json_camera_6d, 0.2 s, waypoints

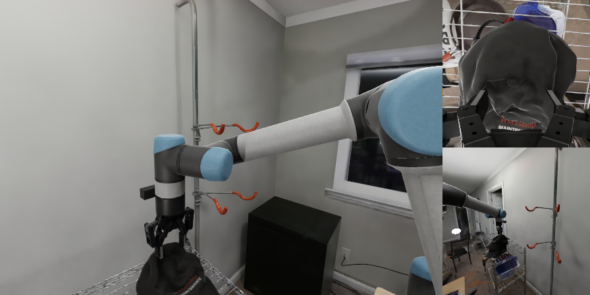R -135 268 581, -2 98 19, 70 -12 70, 60. Camera 576, 1 -98 -18
{"arm": {"position": [-0.135, 0.268, 0.581], "rotation": [-0.713, -0.151, 0.685, 0.701, -0.120, 0.703], "gripper": 0.060}}

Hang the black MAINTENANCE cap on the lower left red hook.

{"arm": {"position": [-0.134, 0.281, 0.586], "rotation": [-0.712, -0.150, 0.686, 0.702, -0.121, 0.702], "gripper": 0.060}}
